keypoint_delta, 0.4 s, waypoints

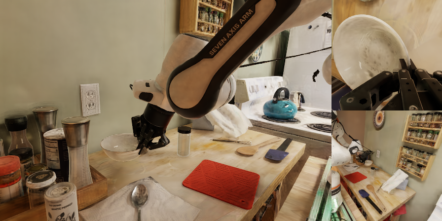R -67 250 549, -38 89 24, 76 45 -46, 6. Camera 336, 1 23 97, 100 -3 0

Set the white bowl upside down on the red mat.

R531427532525523427513505424
